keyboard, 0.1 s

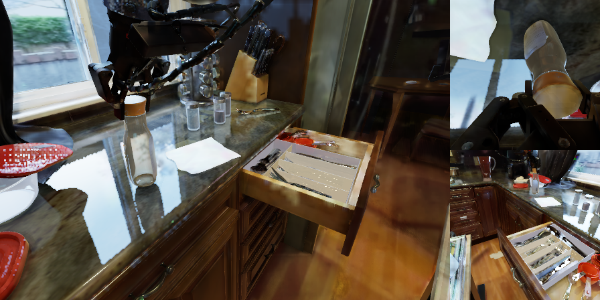R -175 145 430, -27 95 19, -59 -1 -81, 51. Camera 321, 0 47 88, 100 0 0

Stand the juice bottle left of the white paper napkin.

> f1 w1 x40
